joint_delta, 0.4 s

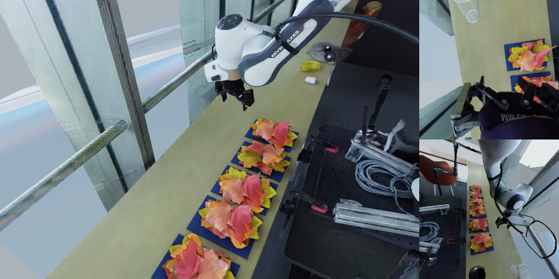R joints 0 36 -3 -105 -23 141 -67, 648 -87 141, 1 -29 -96, -99 13 -5, 90. Camera 345 637 682, 37 -64 -68, -87 -50 0

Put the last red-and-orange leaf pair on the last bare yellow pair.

R487503518516526475470500
